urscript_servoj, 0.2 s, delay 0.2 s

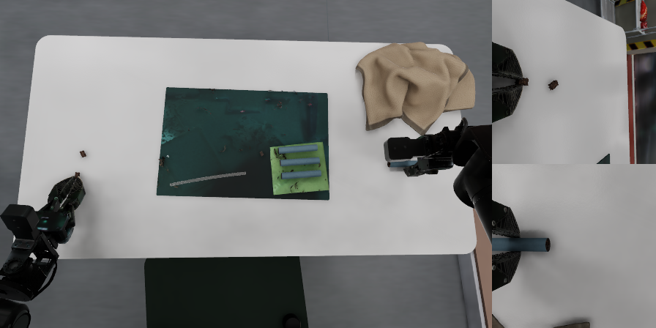R joints -34 -44 41 -44 35 -4 60, 412 -524 14, -1 -9 -100, 100 -8 0, 18. L joints -5 48 -49 -70 53 -14 7, 447 343 12, 81 -14 -57, -17 -98 0, 7. Camera 308 -34 850, 17 -7 -98, -10 -99 5
servoj([-0.5915, -0.7652, 0.7239, -0.7597, 0.6193, -0.0668, 1.0510]) # right
rq_move(207) # right
servoj([-0.0907, 0.8333, -0.8500, -1.2292, 0.9288, -0.2409, 0.1279]) # left
rq_move(235) # left

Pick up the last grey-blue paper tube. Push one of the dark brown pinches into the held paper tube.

servoj([-0.5738, -0.7864, 0.7144, -0.8130, 0.6110, -0.0453, 1.0702]) # right
rq_move(226) # right
servoj([-0.0822, 0.8595, -0.8483, -1.2691, 0.9388, -0.2302, 0.1423]) # left
rq_move(255) # left
